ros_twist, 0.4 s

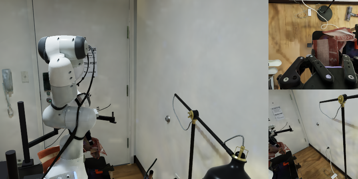R 122 268 119, 30 -10 -95, -2 -99 10, 55. Camera -24 -1216 850, 26 93 -26, 96 -27 0

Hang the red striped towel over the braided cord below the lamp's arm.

twist: {linear: {x: -0.003, y: -0.004, z: -0.022}, angular: {x: 0.00, y: 0.08, z: 0.02}}
gripper: {position: 0.015}
